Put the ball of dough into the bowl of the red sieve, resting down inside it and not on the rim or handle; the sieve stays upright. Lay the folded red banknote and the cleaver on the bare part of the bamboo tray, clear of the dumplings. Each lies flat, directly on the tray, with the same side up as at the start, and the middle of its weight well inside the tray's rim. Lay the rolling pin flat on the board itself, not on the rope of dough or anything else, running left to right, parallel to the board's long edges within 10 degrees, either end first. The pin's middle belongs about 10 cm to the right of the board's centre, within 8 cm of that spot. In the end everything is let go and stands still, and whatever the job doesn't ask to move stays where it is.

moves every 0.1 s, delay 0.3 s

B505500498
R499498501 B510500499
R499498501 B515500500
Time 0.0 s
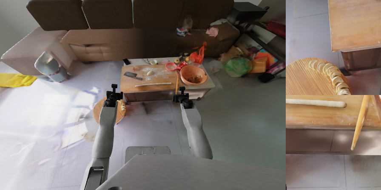C559 R587682360506562578599488501089e579649210 L442675365492560580599516499089e450648213 E500558

B518499500
B519499500
B519499500
B520499500
B520499500
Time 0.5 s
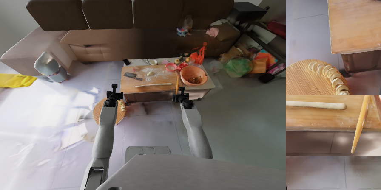C558 R587686363506562578599488502089e580652212 L442679366491560580599516500089e451652214 E500558

B520499500
B520498500
B519498500
B519498500
B519498500
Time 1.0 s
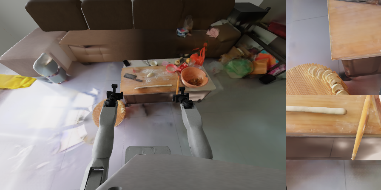C559 R584682361505562578599488503089e578649210 L439675362490560580599516501089e450648210 E500558

B520499500
B520499500
B520499500
B520498500
B519498500
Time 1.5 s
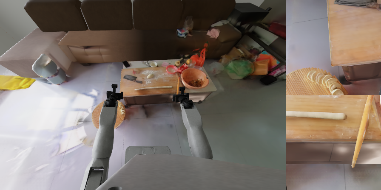C559 R583683363505562578599488503089e577649212 L438676365491560580599516500089e448649213 E500558

B519498499
B519498500
B520499500
B520499500
B520499500
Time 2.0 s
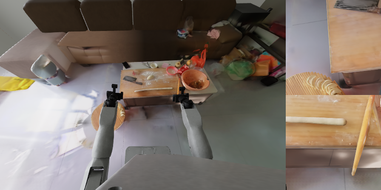C559 R583686361505562578599488503089e577653210 L438679363490560580599516500089e448652212 E500558

B520498500
B519498500
B519498500
B519498500
B520499500
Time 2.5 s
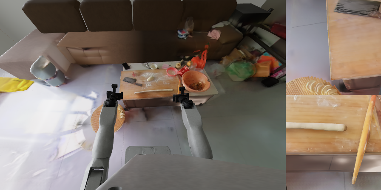C559 R585682365505562578599488503089e579649214 L440676367490560580599516500089e450649215 E500558

B520499500
B520499500
B520498500
B520498500
B519498500
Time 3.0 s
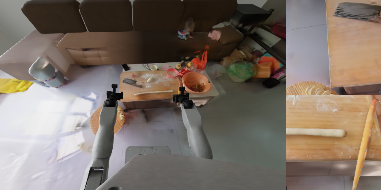C559 R585684362506562578599488502089e577650211 L440677366491560580599516499089e448650214 E500558

B519498500
B519499500
B520499500
B520499500
B520498500
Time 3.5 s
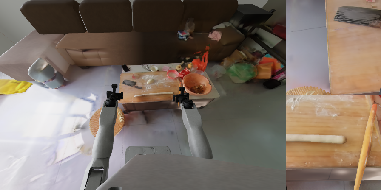C559 R585682363506562578599488501089e576649213 L439676368492560580599516499089e448648216 E500558

B520498500
B519498500
B519498500
B519499500
B520499500
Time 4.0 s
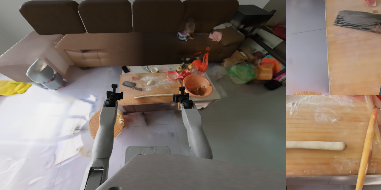C559 R583681363504562578599488504089e577648212 L437674364490560580599516501089e449647212 E500558

B520499500
B520498500
B520498500
B520498500
B519498500
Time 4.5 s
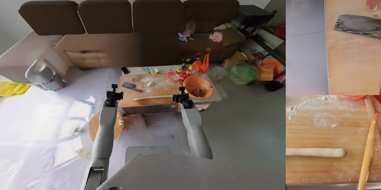C558 R582683365505562578599488503089e576650214 L436676366490560580599516501089e448649214 E500558

B519499500
B519499500
B520499500
B520499500
B520498500
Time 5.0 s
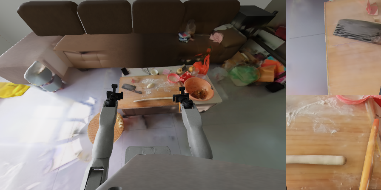C558 R585681367505562578599488503089e578647216 L440674369491560580599516500089e450647217 E500558

B520498500
B520498500
B519498500
B519498500
B519499500
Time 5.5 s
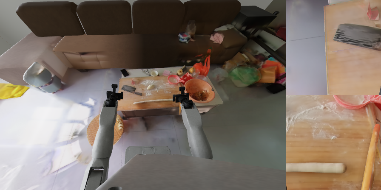C559 R582690366505562578599488503089e577656215 L437683367490560580599516501089e448656215 E500558

B519499500
B520499500
B520499500
B520498500
B520498500
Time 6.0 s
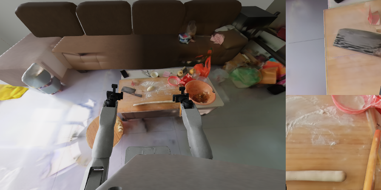C559 R583689365505562578599488503089e576655214 L437682367490560580599516500089e448655216 E500558

B520498500
B520498500
B519498500
B519499500
B519499500
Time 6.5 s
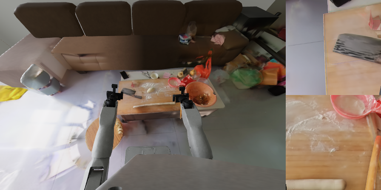C559 R581682362507562578599488501089e571649211 L435675367492560580599516498089e443648215 E500558

B520499500
B520499500
B520498500
B520498500
B519498500
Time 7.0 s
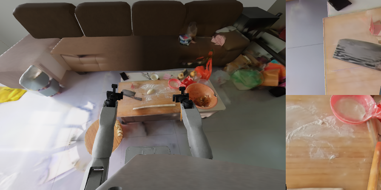C559 R581687358506562578599488502089e574654207 L435680361491560580599516500089e445653209 E500558

B519498500
B519499500
B520499500
B520499500
B520498500
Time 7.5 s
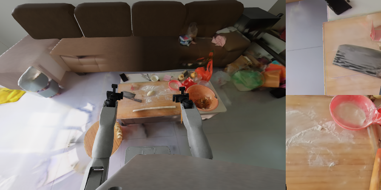C559 R583682362505562578599488503089e577649211 L438676364490560580599516500089e448649212 E500558

B520498500
B519498500
B519498500
B519499500
B520499500
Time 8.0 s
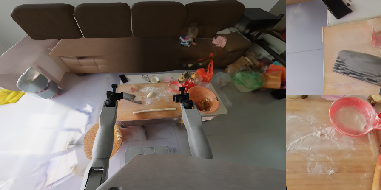C559 R585688362505562578599488503089e578654211 L439681364490560580599516500089e449654212 E500558

B520499500
B520498500
B520498500
B520498500
B520498500
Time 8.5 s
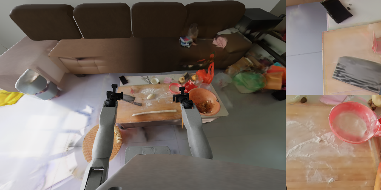C559 R587686364505562578599488502089e580652213 L441679367491560580599516500089e451652215 E500558

B519499500
B519499500
B519499500
B519498500
B520498500
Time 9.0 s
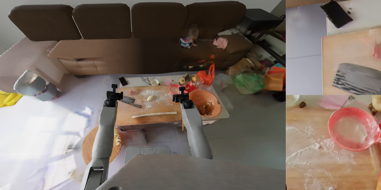C559 R585683363505562578599488503089e579649212 L439676364490560580599516501089e451649213 E500558

B520498500
B520498500
B520499500
B520499500
B519499500
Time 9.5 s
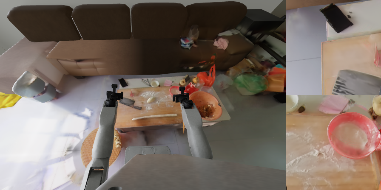C559 R582681363506562578599488502089e573648212 L437674367491560580599516499089e445647215 E500558

B519498500
B519498500
B520498500
B520498499
B520499500
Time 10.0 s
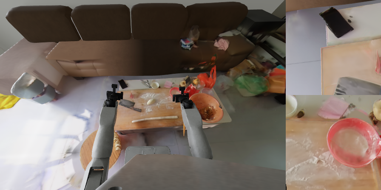C559 R584685361506562578599488502089e576652211 L438678365491560580599516499089e448651213 E500558

B520499500
B519499500
B519498500
B519498500
B520498500
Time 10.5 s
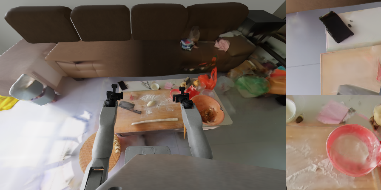C559 R589687365506562578599488502089e581653214 L443680369491560580599516499089e452653217 E500558

B520498500
B520499500
B520499500
B520499500
B520498500
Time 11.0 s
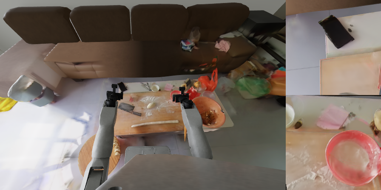C559 R587680364506562578599488502089e579647213 L442673368491560580599516499089e451646216 E500558

B519498500
B519498500
B519498500
B514499500
B510499500
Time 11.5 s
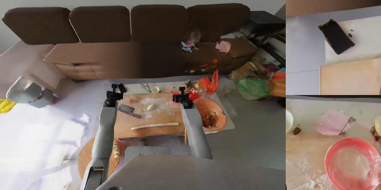C559 R582684361505562578599488503089e575650210 L436677363491560580599516500089e446650211 E500558

B505499500
hold
hold
hold
L504505497498505502500
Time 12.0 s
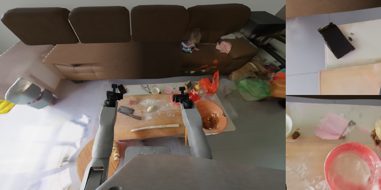C559 R585685364505562578599488503089e579651213 L439678365490560580599516501089e450651213 E500558

L507511493496510503500
L507516489495515506495
L505521487494516507495
L504522486493517508494
L506521487494518508500
L507520488494518508495
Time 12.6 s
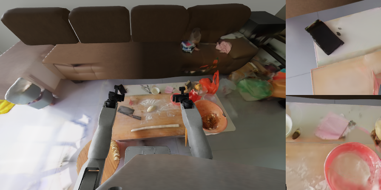C559 R585685364505562578599488503089e579651213 L445683362501564577596520482085e440649212 E500558

L504520488494517508500
L505518490494518507495
L506518490494518507500
L504518490494518508500
L505518491495518507500
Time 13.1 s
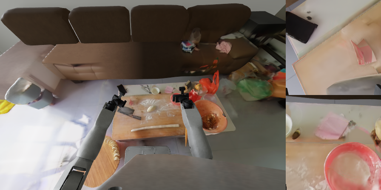C559 R585685364505562578599488503089e579651213 L451694355516573566584525452078e424644212 E500558

L505518491495517507494
L505518491495517507494
L507517491494518507494
L507517492494518507500
L506516494495517507495
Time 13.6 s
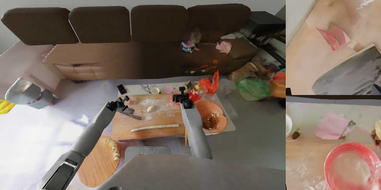C559 R585685364505562578599488503089e579651213 L458705348527582550561526425072e411638219 E500558

L506516494495517507500
L507517492495518507495
L508517493495518506500
L508517494495517506495
L508517494494517506500
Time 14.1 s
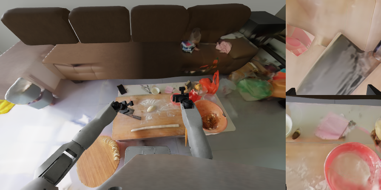C559 R585685364505562578599488503089e579651213 L465716340531591528526520406064e407633230 E500558

L510517493494517506500
L513515494495516506500
L511508498497511503500
L509507498498509502494
L505508497498509503494
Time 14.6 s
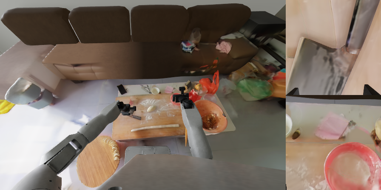C559 R585685364505562578599488503089e579651213 L468726334526596508494510401059e408632240 E500558

L505510495497509503500
L507508497497507502500
L507503500499504501500
L506502500499504501500
L504504497499505502500
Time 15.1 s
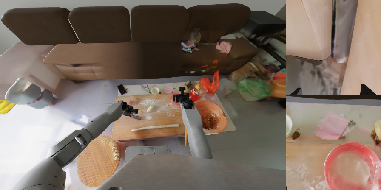C559 R585685364505562578599488503089e579651213 L471731331523597500480505402054e411632244 E500558

L504506497498505502500
L506505497498505501500
L505504498499504501500
L503501500
hold
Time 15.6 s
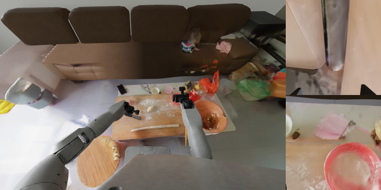C559 R585685364505562578599488503089e579651213 L473733330520598495472501404054e414632247 E500558

hold
hold
hold
hold
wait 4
L501503499
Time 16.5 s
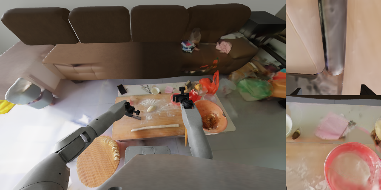C559 R585685364505562578599488503089e579651213 L474733330519598495470501404054e415633248 E500558

L503505499
L504506498
L505505498500501500500
L505506499
L504506499
L504505499
L504505499
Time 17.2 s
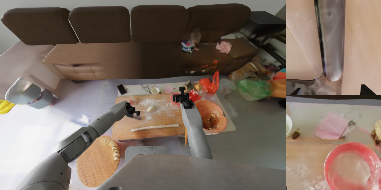C559 R585685364505562578599488503089e579651213 L475736329519598494469500405054e417633248 E500558

L503505499500501500500
L503506499
L503507499
L503505500
L503505500
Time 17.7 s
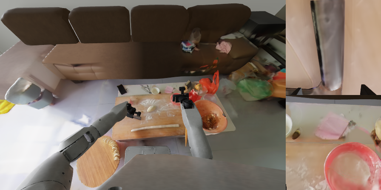C559 R585685364505562578599488503089e579651213 L476739328518598493468499405054e419634249 E500558

L502506500
L501506500
L501506500
L501507500
L501506500
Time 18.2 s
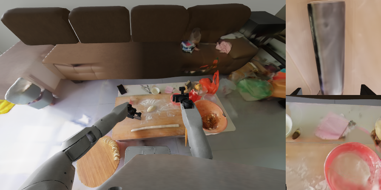C559 R585685364505562578599488503089e579651213 L477741328518598493468499405054e421635249 E500558

L502505500
L501506501
L501505501
L501505501
L501506501
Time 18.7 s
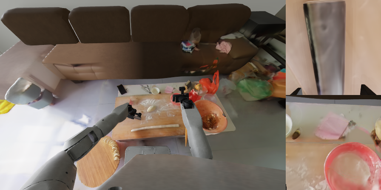C559 R585685364505562578599488503089e579651213 L477744328518598493468499405054e422636249 E500558

L501505501
L501505500
L501506501
L501505501
L501506500
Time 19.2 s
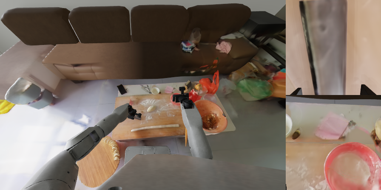C559 R585685364505562578599488503089e579651213 L477747328518598493468499405054e424636250 E500558

L501506501
L500500500
L500500500500500500500
L498501497
hold
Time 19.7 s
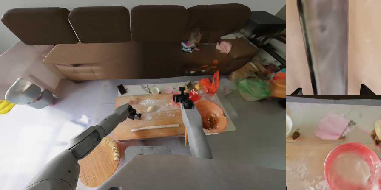C559 R585685364505562578599488503089e579651213 L477749329519598494468500405053e426637251 E500558

L498499498
L498496498
L499496499500500500460
L499498501500500500460
L497500500500499500461
